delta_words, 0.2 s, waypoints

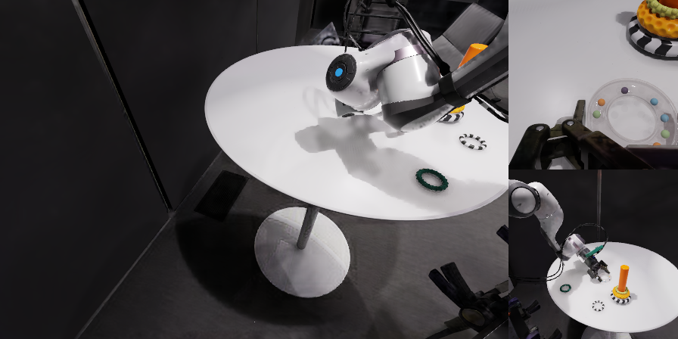R 410 395 608, 72 53 46, 53 1 -85, 85. Camera 415, 1 73 69, 100 -1 0

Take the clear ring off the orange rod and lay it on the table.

R right 0 tipaway 0 close 40
